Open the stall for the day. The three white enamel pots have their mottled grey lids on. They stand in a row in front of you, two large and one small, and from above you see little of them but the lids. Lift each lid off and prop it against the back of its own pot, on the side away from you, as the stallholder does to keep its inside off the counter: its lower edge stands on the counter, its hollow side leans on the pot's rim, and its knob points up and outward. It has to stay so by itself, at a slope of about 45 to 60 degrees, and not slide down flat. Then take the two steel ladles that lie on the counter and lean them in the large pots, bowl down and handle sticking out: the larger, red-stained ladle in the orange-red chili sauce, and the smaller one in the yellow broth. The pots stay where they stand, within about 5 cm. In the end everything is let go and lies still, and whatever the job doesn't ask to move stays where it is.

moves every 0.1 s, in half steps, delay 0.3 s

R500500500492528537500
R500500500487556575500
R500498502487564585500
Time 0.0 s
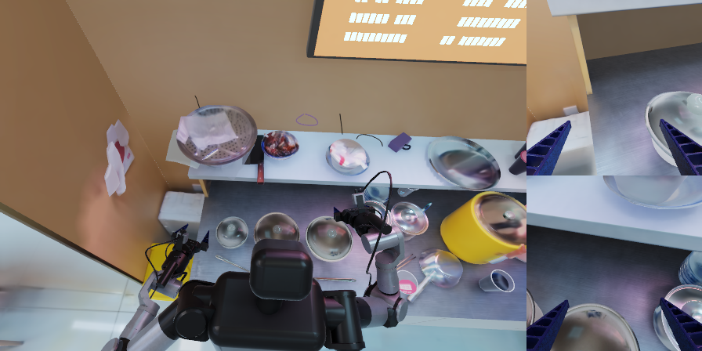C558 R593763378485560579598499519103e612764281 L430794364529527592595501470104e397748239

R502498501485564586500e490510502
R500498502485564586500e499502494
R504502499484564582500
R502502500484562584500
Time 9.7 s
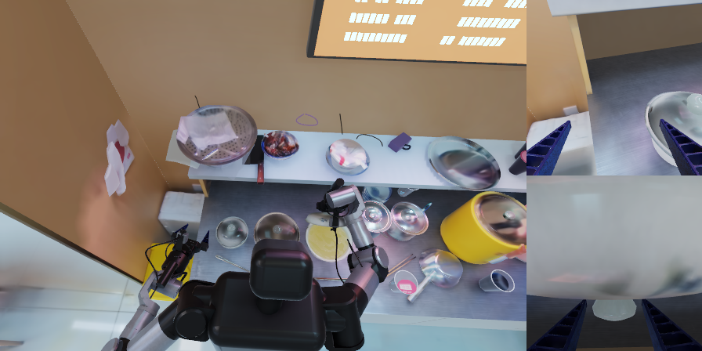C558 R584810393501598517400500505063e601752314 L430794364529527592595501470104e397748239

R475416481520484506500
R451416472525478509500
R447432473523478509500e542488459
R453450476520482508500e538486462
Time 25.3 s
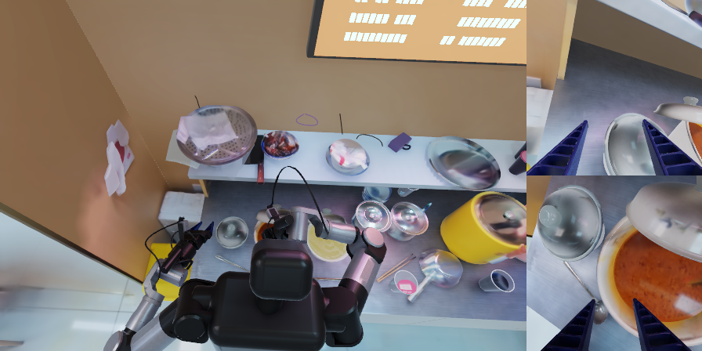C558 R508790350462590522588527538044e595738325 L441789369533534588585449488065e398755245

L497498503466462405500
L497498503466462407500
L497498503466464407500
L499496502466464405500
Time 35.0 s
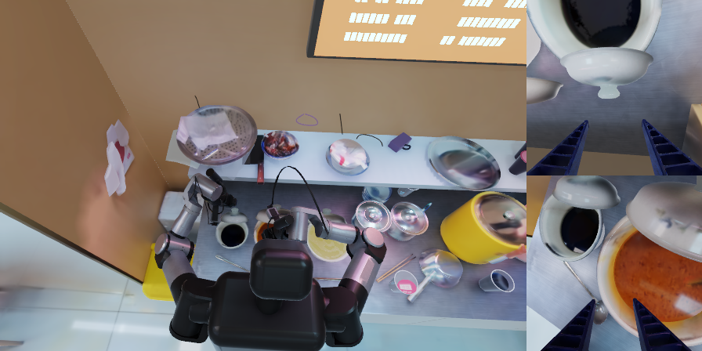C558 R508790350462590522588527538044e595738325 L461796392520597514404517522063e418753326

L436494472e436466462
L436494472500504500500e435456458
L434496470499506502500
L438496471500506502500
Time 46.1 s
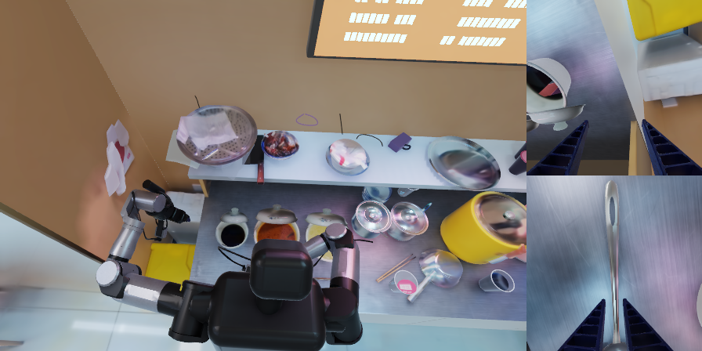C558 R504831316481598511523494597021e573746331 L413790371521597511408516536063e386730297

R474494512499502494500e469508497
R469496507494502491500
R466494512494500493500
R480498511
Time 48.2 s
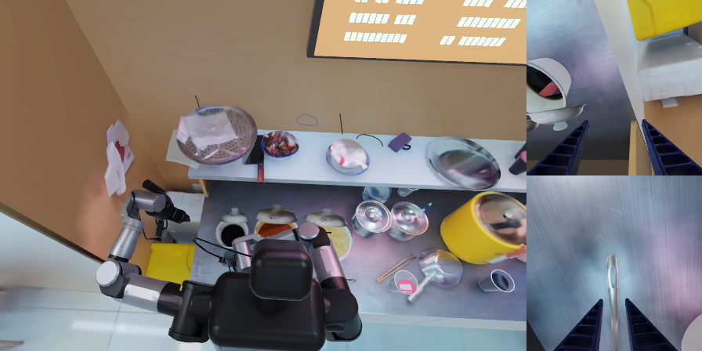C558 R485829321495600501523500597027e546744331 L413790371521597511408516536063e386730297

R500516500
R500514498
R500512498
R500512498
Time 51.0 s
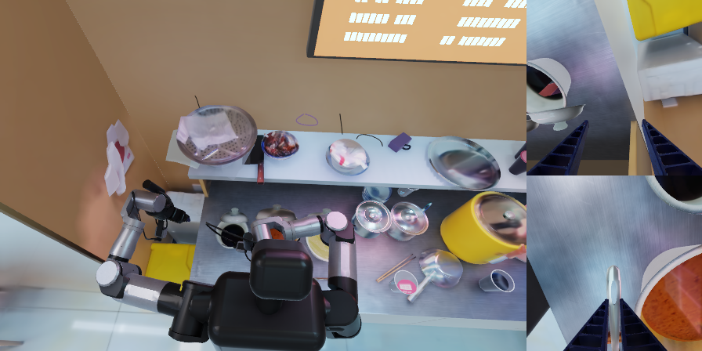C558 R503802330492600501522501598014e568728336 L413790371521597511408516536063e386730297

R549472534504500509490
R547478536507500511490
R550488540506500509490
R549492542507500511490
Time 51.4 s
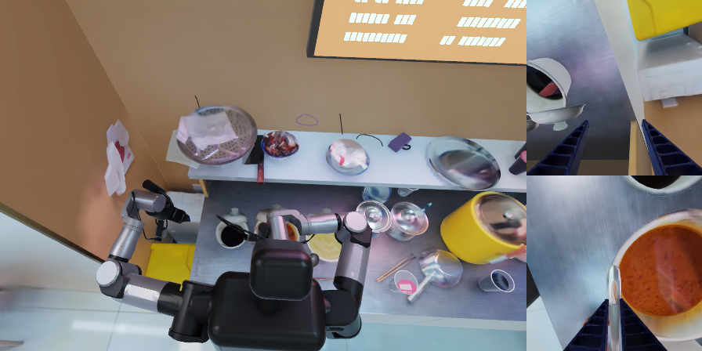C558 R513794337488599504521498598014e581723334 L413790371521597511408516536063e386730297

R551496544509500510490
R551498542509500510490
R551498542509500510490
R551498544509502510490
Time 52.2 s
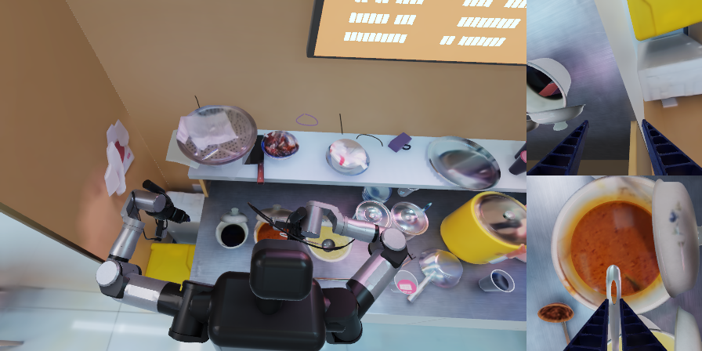C558 R533792354472595515520491598014e608722317 L413790371521597511408516536063e386730297

R545518518510510533490
R544522514509508531490
R533516511506506517490
R528516506503506514490
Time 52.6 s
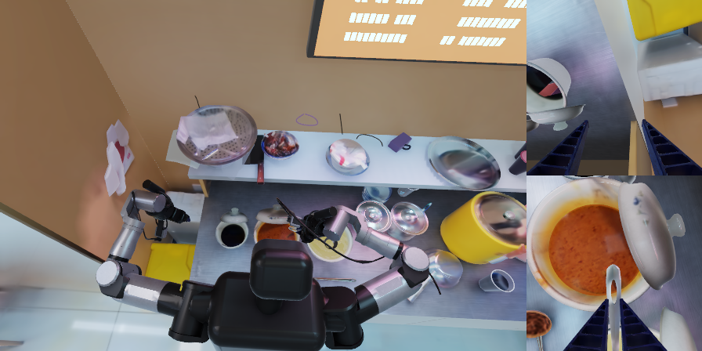C558 R542794360452585524525487596014e621721301 L413790371521597511408516536063e386730297

R520512506506504517490
R528518506503506514490
R517510504502504508490
R516508507501504506490
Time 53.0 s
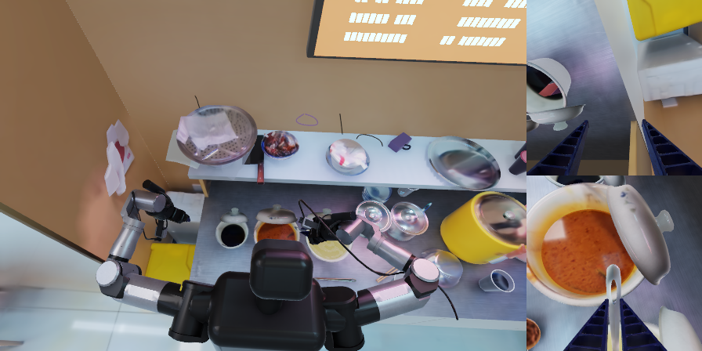C558 R548797361440575529530487595014e626721291 L413790371521597511408516536063e386730297

R512506506504502507490e504520483
R513506505504502507490e504522481
R509506502501502506490
R509506504501504506490
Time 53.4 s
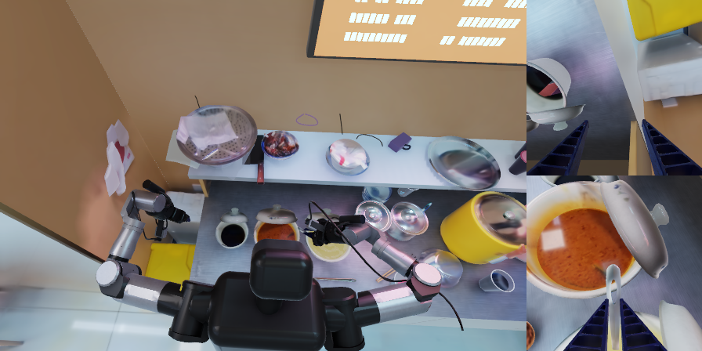C558 R551800361436570531532488594014e627723287 L413790371521597511408516536063e386730297

R507504504502502508490
R509504504
R505502503e499520488
Re500518490
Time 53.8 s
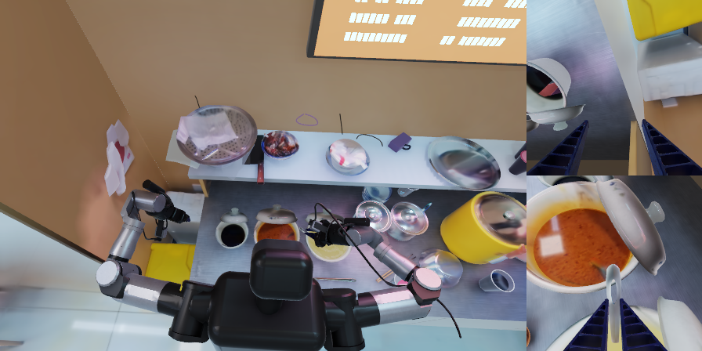C558 R553801362433567533534488593014e627726284 L413790371521597511408516536063e386730297

hold
hold
hold
hold
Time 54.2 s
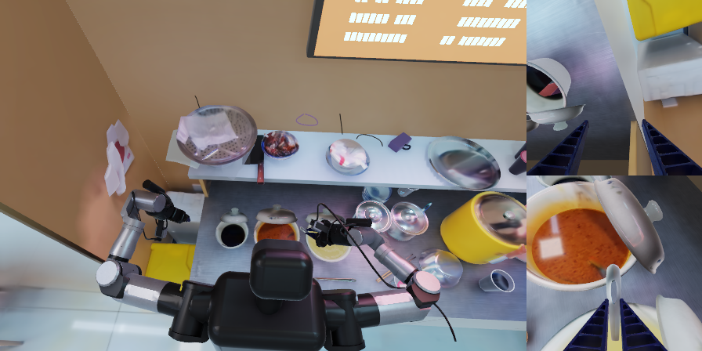C558 R554802362432566533534488593014e627729283 L413790371521597511408516536063e386730297

hold
R500498500500500500515
R500500500500500500515
R500500500500500500512
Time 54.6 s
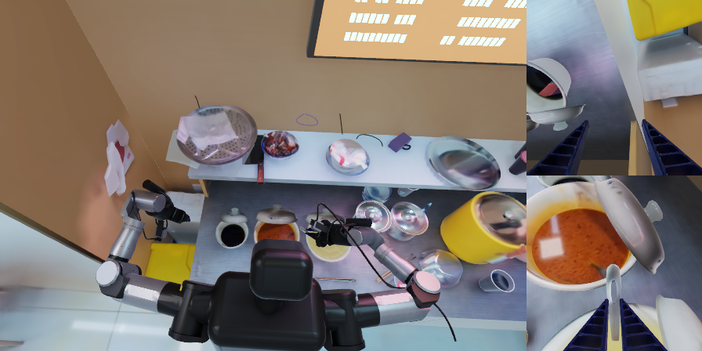C558 R554802362432566533534489593014e627729283 L413790371521597511408516536063e386730297

hold
hold
hold
hold
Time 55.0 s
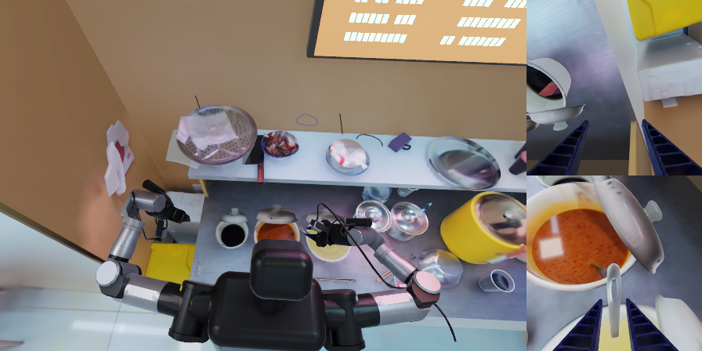C558 R554802362432566533535489593028e628728283 L413790371521597511408516536063e386730297

R512482491494508499500
R523464484485516499500
R521468483481522496500
R512482481478526495500
R507488478480526494500e501466494
R508490480480526494500
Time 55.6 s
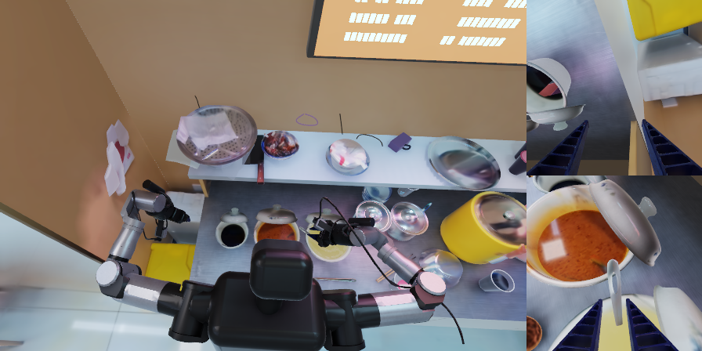C558 R557798360435569534543496590028e628723281 L413790371521597511408516536063e386730297

R509492477478528495500
R511492477478528495500
R512496473477526497500
R515498474477526499500
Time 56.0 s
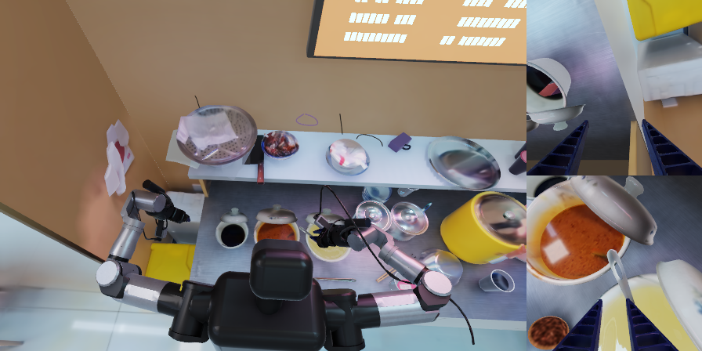C558 R559796356445576534562509578028e628716281 L413790371521597511408516536063e386730297

R516502474477528499500
R516502474475528500500
R518502473475526500500
R519502475478528501500
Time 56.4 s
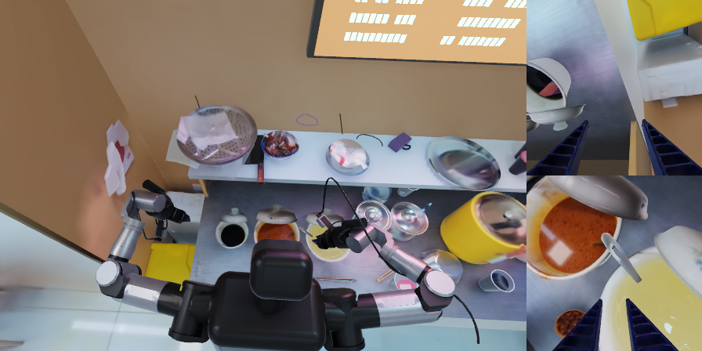C558 R562795350453583531577520561028e628711280 L413790371521597511408516536063e386730297

R521504477478528501500
R519504475476528502500
R519502477475530500500
R519502477475528500500
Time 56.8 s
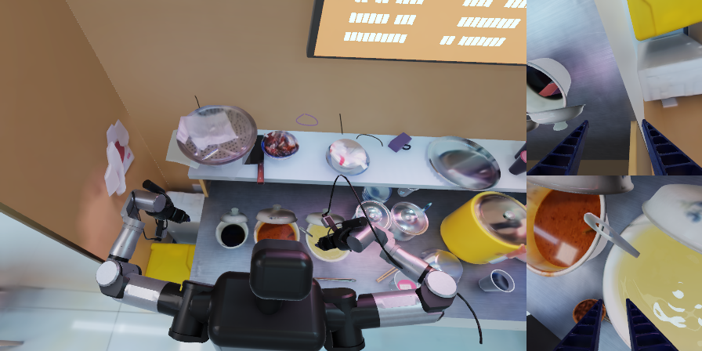C558 R565796344459588524587530539028e628709280 L413790371521597511408516536063e386730297

R517502478476528502500
R518502479476530502500
R518502479476528502500
R518502479478528501500
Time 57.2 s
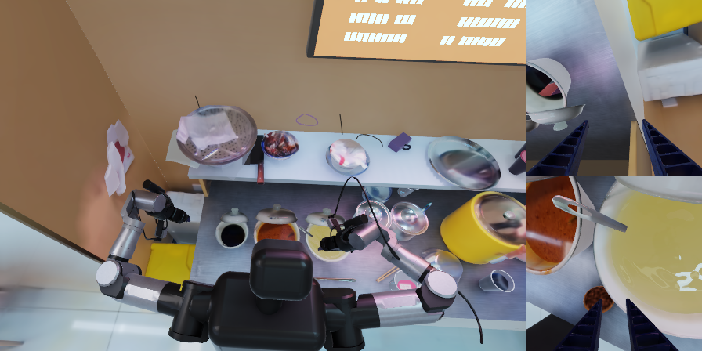C558 R568797339462591516592536513028e628709280 L413790371521597511408516536063e386730297

R516502480478530501500
R519502477475530500500
R519504477475528500500
R517504478476528502500
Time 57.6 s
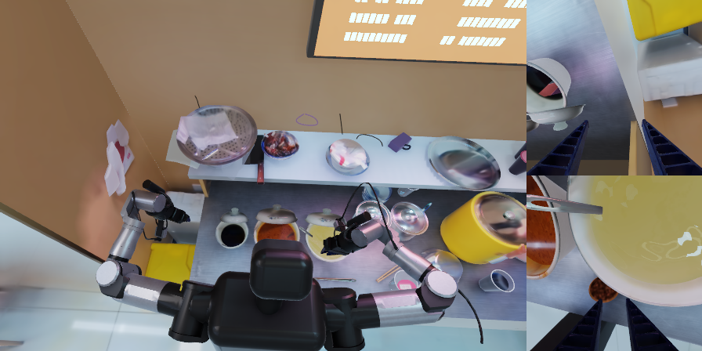C558 R571797334463593507592537486028e628709280 L413790371521597511408516536063e386730297

R515504478476530503500
R517504478476530502500
R521506475475530500500
R521506477476530502500
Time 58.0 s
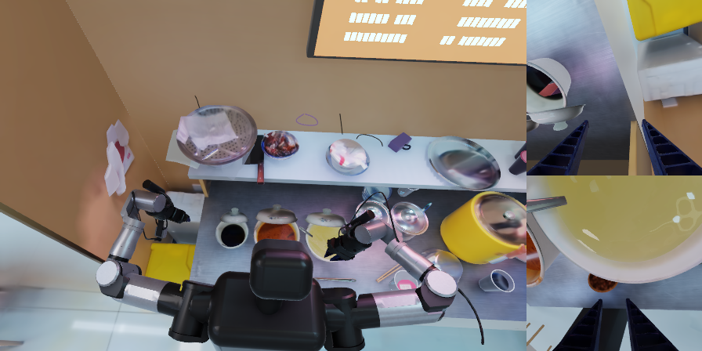C558 R575798329463593498586533461028e628709280 L413790371521597511408516536063e386730297

R523508476478532501500
R523512476478532501500
R523516476480532501500
R526518478479534499500
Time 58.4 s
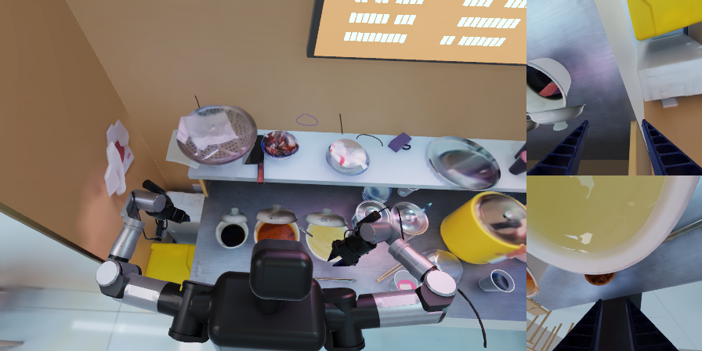C558 R578799324460591490574525438028e628709279 L413790371521597511408516536063e386730297

R528522479481534498500
R528526479482534500500
R530532481485536499500
R533538484487538499500
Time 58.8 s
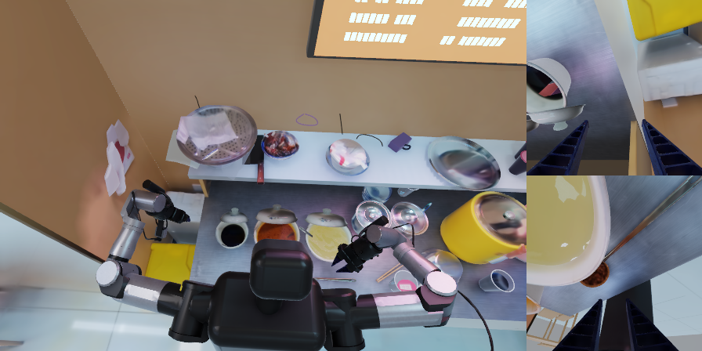C558 R582802319457589485557514419028e628708277 L413790371521597511408516536063e386730297

R536548486489538496500
R539556489492538494500
R523534493497522497500
R519528494498520499500
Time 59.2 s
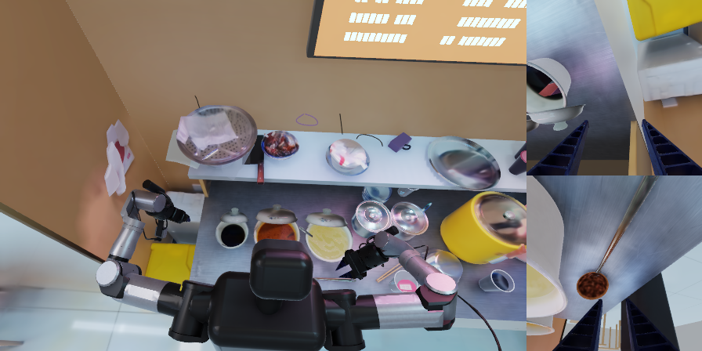C558 R588809315453588488534505406028e628708275 L413790371521597511408516536063e386730297

R522534499499524496500
R523538495497522497500
R514524497498514499500
R514518499500512498500
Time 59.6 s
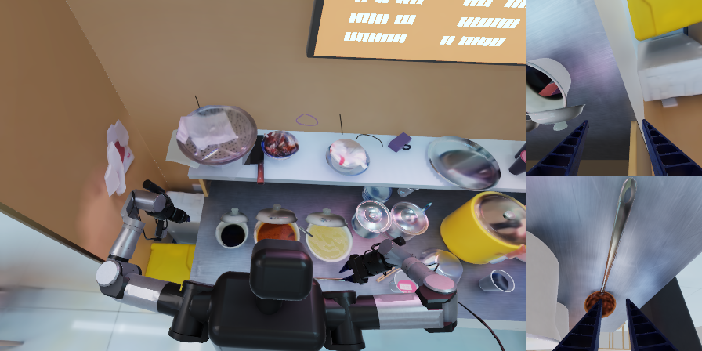C558 R593817314454589495515502401028e629709274 L413790371521597511408516536063e386730297

R512518499500512498500
R512518497500510498500
R508514500500510498500
R508512500500508498500
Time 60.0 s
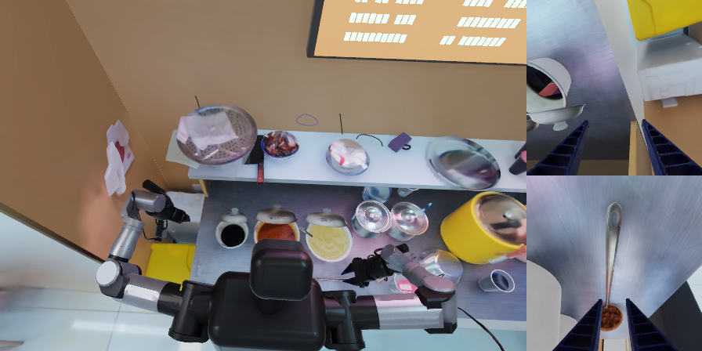C558 R595822313455589499505501400028e629710273 L413790371521597511408516536063e386730297

R506510499500506498500
R508510498500506498500
R508510498500508500500
R506510501500506500500
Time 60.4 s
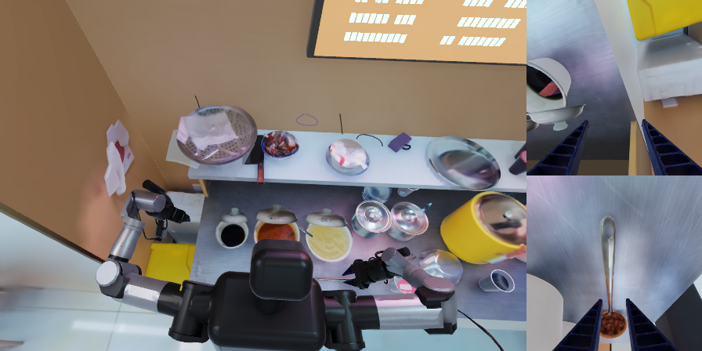C558 R597825313456590501499500400028e629711273 L413790371521597511408516536063e386730297

R506506501
R502502501
hold
hold
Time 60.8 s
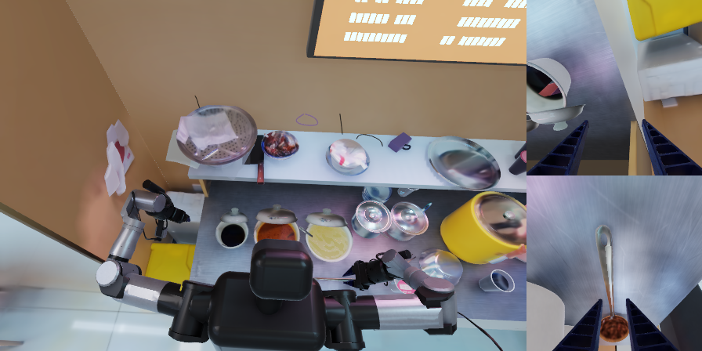C558 R598827313456590502495500400028e629712273 L413790371521597511408516536063e386730297

R503516505
R502528510
R502528510500498500500
R503516505
R503512503
R502514501
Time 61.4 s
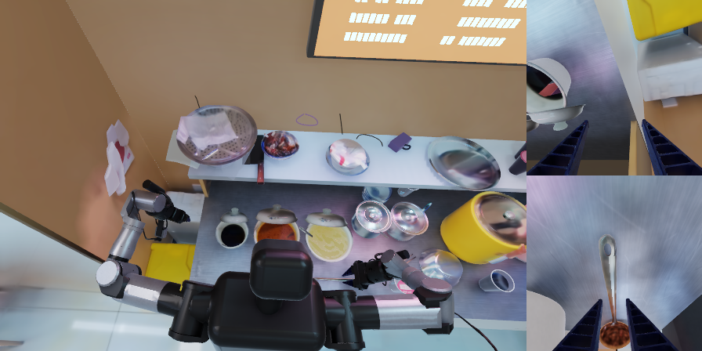C558 R598830314456590502495500400028e629716273 L413790371521597511408516536063e386730297

R500514500
R500512500
R500512502
R502510501
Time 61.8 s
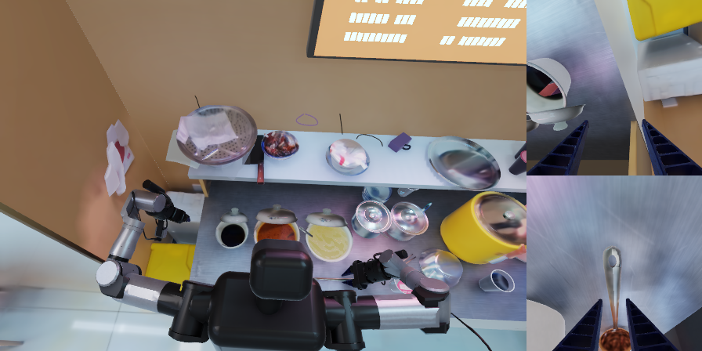C558 R598833314456590502496500400028e630719274 L413790371521597511408516536063e386730297

R502508501
R502508500
R500506500500500500471
R500504500500500500471
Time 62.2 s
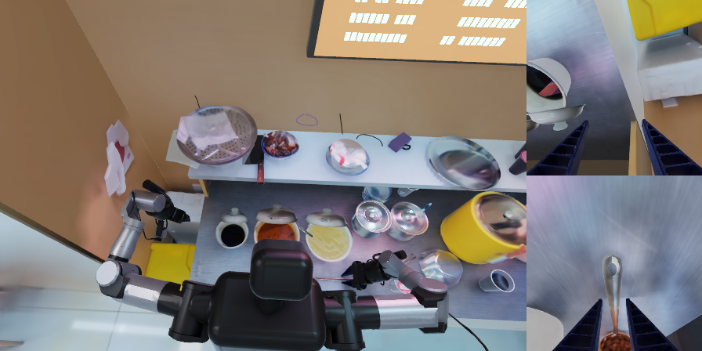C558 R598836314456590502496500400028e629721274 L413790371521597511408516536063e386730297

R501504498498500500485
R501504498498500500486
R501504498500500498486
R501504498
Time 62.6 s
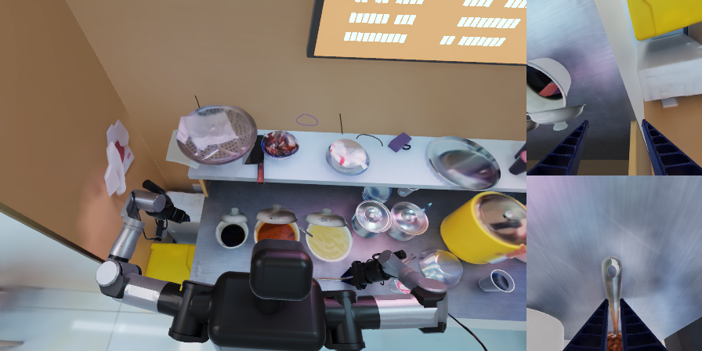C558 R598836315456590502496500400015e629722274 L413790371521597511408516536063e386730297

R501504498
R501504498
R501504498
R501504498
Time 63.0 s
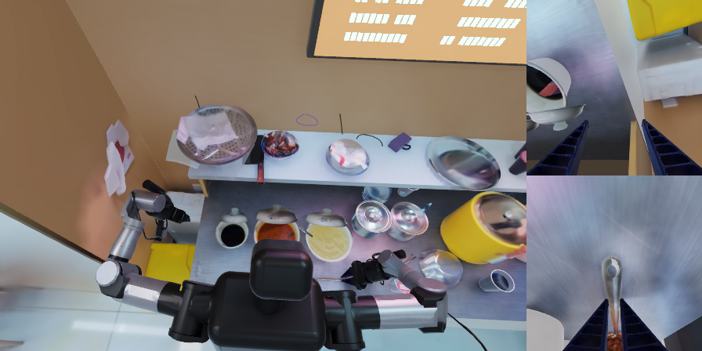C558 R598836315456590501496500400015e629721274 L413790371521597511408516536063e386730297

R501504498
R501504498
R501504498
R501504498
R501504498
R501504498
R501504498
R501504498
R498472500
R492440502498500499490
R481412517489496498490
R471402527482494500490
R472398537483494498490
R475400534483494498490
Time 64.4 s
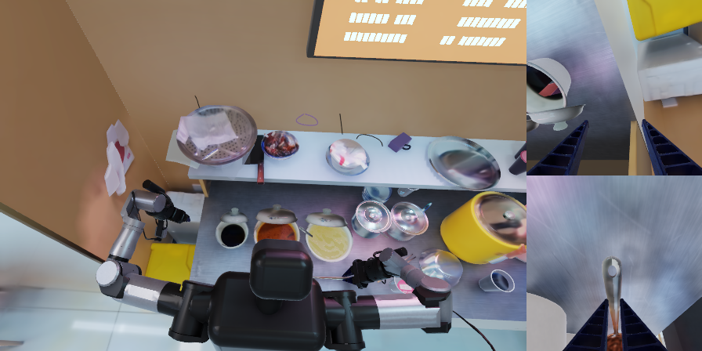C558 R597828315457590498496496400015e629716274 L413790371521597511408516536063e386730297

R471402533483494498490
R467408536485496497490
R460434540491504498490
R456458541495512497490
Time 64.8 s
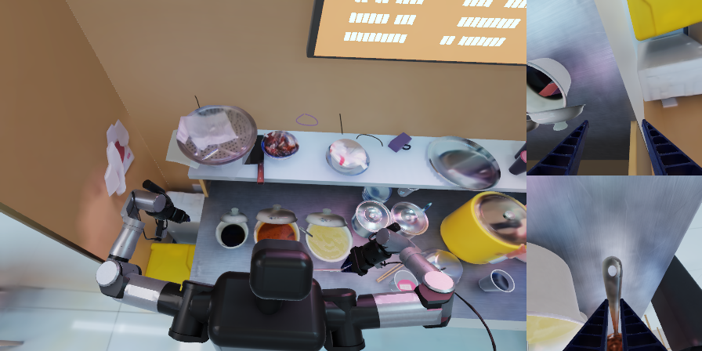C558 R591808320458589483499481402015e628711278 L413790371521597511408516536063e386730297

R448482535499516496490
R445496537503520497490
R443504536503522495490
R443506536504522493490
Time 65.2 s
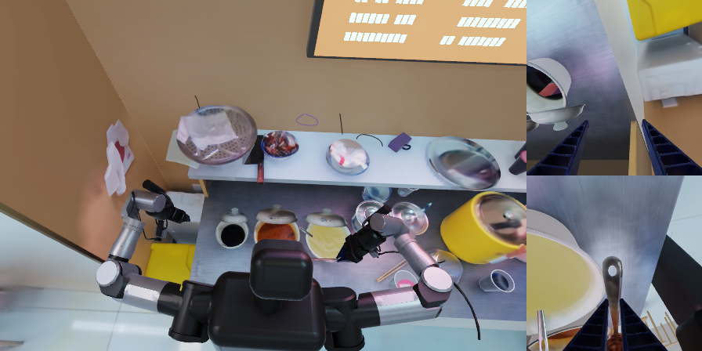C558 R583796328460589479492474404015e628712283 L413790371521597511408516536063e386730297

R442506532505516487490
R441504530505512478490
R443498528506508472490
R448494522505504468490e475538567
